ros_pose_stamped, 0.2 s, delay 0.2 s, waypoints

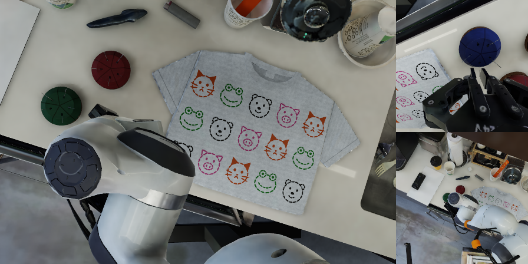R 453 317 223, 15 -16 -98, 66 75 -3, 17. Camera 439 300 1010, 1 -15 -99, 1 -99 15
pose: {position: {x: 0.4532, y: 0.3171, z: 0.2231}, orientation: {x: 0.349, y: 0.931, z: -0.050, w: 0.098}}
gripper: {position: 0.0172}

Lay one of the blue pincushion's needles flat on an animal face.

pose: {position: {x: 0.4532, y: 0.3212, z: 0.2225}, orientation: {x: 0.349, y: 0.932, z: -0.038, w: 0.096}}
gripper: {position: 0.0167}
